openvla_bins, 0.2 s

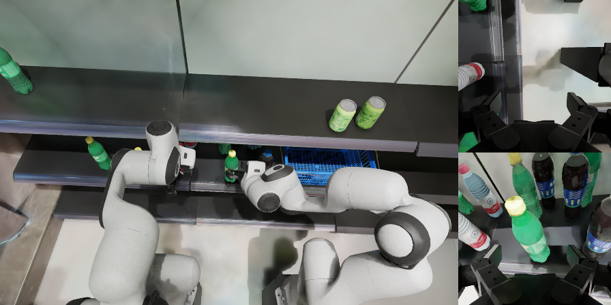R 48 75 1172, -23 -25 94, 96 7 25, 85. L -202 109 1047, -3 55 84, -4 84 -55, 85. Camera 1250, 2 -54 -84

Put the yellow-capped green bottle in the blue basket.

123 127 136 135 131 121 254 128 128 128 128 128 128 255
